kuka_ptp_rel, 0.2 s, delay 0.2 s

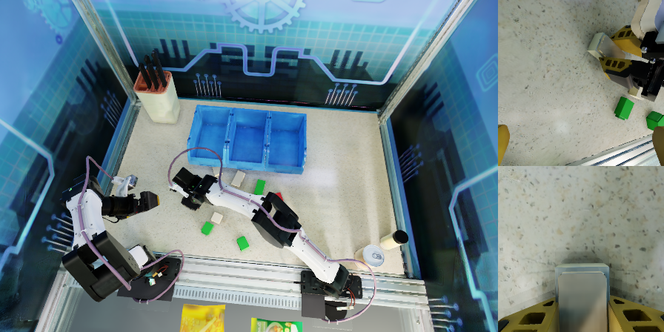R joints 63 142 117 -40 -1 -4, 255 211 14, 16 39 -91, 93 -38 0, 31. L joints 41 70 46 -73 37 29, 180 329 119, 32 -52 -80, 13 -81 57, 96. Camera -84 -30 980, 46 3 -89, 9 -100 1

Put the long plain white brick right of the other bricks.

R: PTP_REL {A1 -0.86, A2 -8.68, A3 -9.98, A4 1.61, A5 1.56, A6 3.98}
R: GRIP(0.0)
